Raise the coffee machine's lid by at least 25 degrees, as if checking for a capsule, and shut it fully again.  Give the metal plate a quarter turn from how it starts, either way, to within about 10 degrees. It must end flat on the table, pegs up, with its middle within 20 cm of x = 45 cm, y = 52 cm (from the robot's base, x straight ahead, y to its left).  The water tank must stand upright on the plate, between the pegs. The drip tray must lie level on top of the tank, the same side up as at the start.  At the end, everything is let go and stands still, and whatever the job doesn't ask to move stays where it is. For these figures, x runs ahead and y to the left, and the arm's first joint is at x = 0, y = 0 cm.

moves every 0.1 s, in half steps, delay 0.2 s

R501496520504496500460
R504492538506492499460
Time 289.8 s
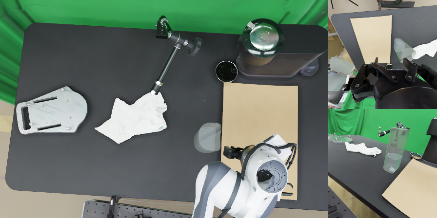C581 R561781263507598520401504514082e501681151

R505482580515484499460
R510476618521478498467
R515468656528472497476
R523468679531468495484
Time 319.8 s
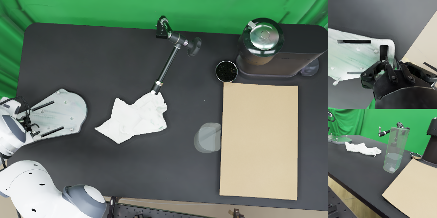C581 R356852287498600499408498460021e436737213

R551480445507440505490
R553480449507440505490
R555480454507440505490
R558480460508440507490
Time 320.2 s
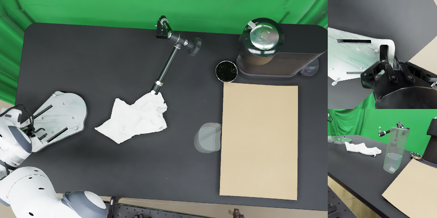C581 R361851277498600497421497439021e439726210

R561480465508440507490
R563480469506440508490
R565480474506440508490
R563480478507440510490
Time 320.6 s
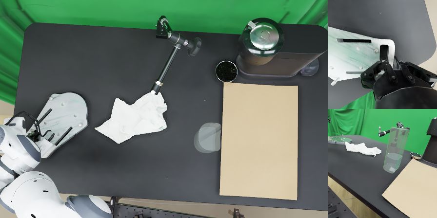C581 R370851269499600496438497422021e444718208

R563480482507440510490
R562482485507440510490
R562482489507438510490
R562482494507438510490
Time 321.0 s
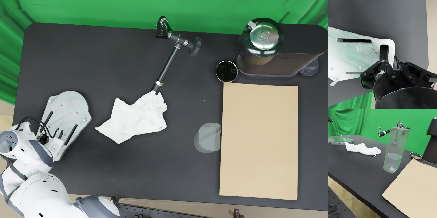C581 R380851264500600495458495409021e449711208

R561482501510438511490
R561482505510440511490
R538482510510454511490
R534484514510456511490
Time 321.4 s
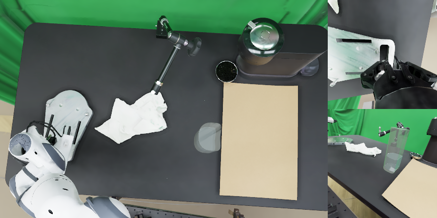C581 R391851260500600493482494402021e455706209

R529486517510458511490
R525488519510458511490
R513486521512466510490
R508488521511470508490
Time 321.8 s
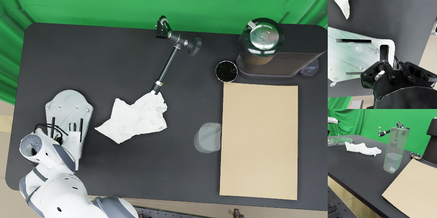C581 R399851260500600493498493400021e460703209

R504488522511472508490
R504490522511472508490
R504490522510472511490
R500490522510474511490
